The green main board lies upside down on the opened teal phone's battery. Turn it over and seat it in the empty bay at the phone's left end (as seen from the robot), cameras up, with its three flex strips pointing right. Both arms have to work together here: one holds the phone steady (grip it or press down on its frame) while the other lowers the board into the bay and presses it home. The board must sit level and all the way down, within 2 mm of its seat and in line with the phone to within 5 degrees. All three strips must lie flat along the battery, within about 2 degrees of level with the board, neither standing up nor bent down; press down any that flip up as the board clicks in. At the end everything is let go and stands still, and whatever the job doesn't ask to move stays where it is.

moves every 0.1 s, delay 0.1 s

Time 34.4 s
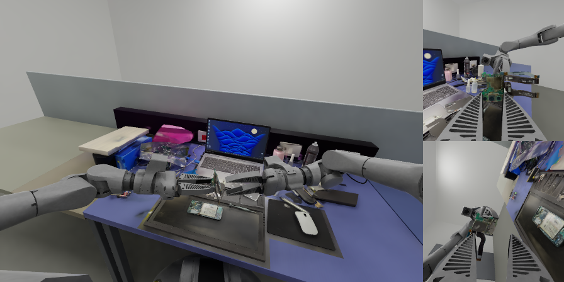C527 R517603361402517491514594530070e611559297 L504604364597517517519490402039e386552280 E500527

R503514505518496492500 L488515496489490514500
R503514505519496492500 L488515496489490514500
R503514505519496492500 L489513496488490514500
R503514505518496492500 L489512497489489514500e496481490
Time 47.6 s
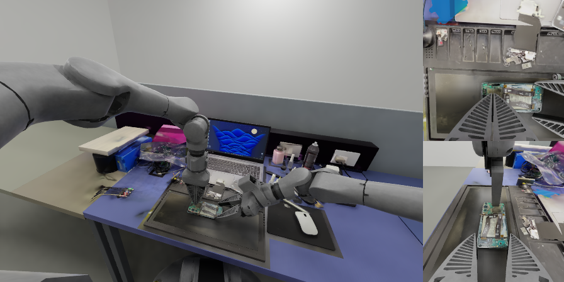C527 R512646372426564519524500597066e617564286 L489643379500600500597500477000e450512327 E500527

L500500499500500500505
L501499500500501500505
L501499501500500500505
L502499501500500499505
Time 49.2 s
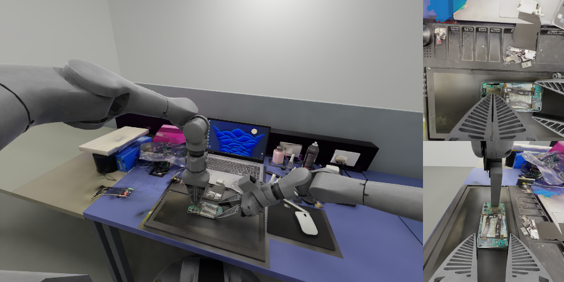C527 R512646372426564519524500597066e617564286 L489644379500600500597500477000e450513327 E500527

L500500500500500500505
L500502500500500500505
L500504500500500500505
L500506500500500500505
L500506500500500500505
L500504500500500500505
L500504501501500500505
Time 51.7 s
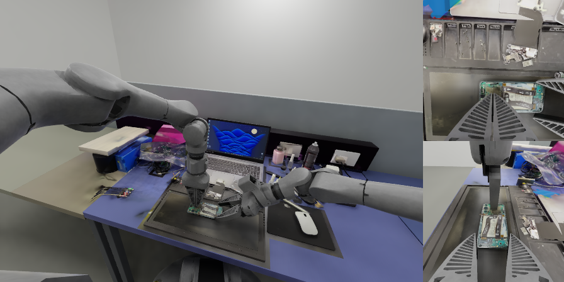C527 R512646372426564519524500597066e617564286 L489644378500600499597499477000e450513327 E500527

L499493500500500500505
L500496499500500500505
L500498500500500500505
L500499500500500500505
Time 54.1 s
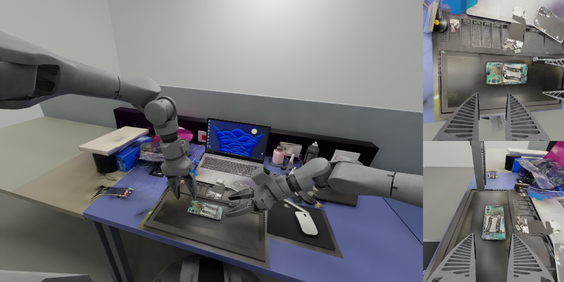C527 R521634369426565518524500597074e623556281 L481626370520598496595479478058e423501320 E500527

R504491502
R504491501
R501492502
R500494502
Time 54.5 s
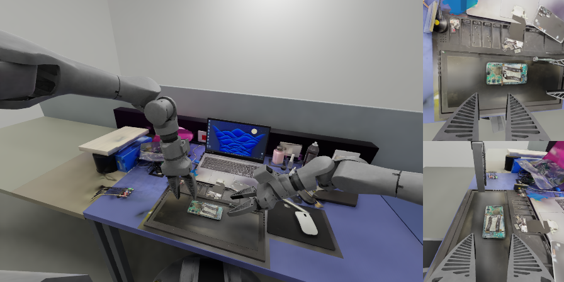C527 R523632368426565518524500597074e624555280 L481626370520598496595479478058e423501320 E500527

R499495502
R499495502
R498495502
R499495502
R500497502
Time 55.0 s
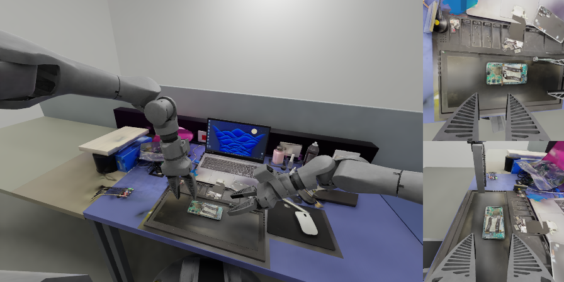C527 R523632368426565518524500597074e624555280 L481626370520598496595479478058e423501320 E500527

R500498501
hold
hold
hold
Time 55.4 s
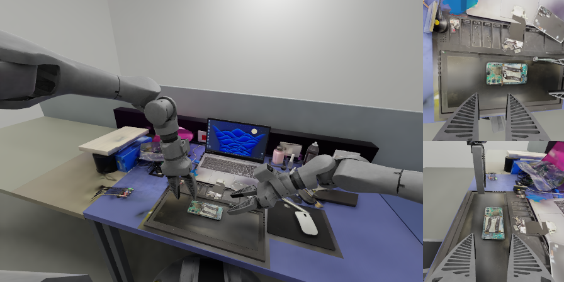C527 R523631369426565518524500597074e625555280 L481626370520598496595479478058e423501320 E500527

hold
hold
hold
hold
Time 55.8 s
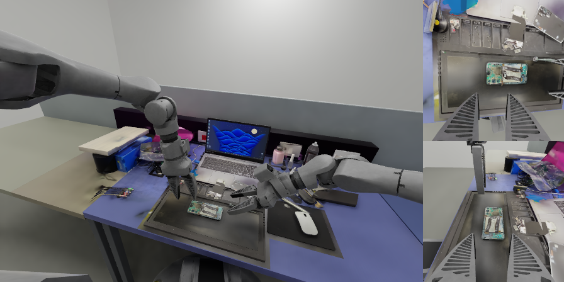C527 R523631369426565518524500597074e625555280 L481626370520598496595479478058e423501320 E500527

hold
hold
hold
hold
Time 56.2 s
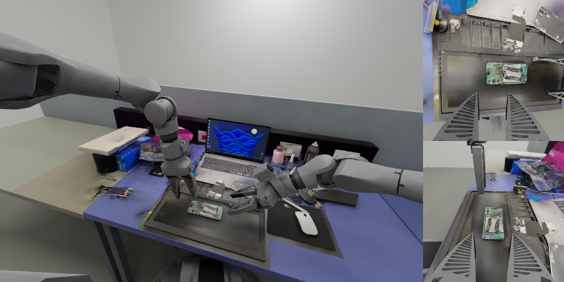C527 R523631369426565518524500597074e625555280 L481626370520598496595479478058e423501320 E500527

hold
hold
hold
hold
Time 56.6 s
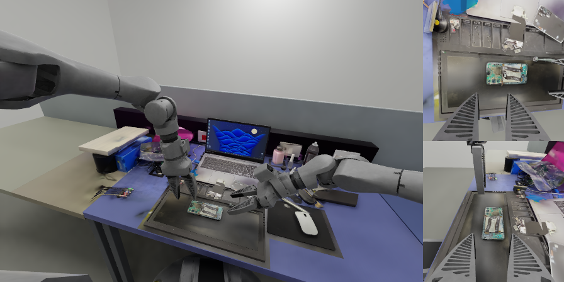C527 R523631369426565518524500597074e625555280 L481626370520598496595479478058e423501320 E500527

done
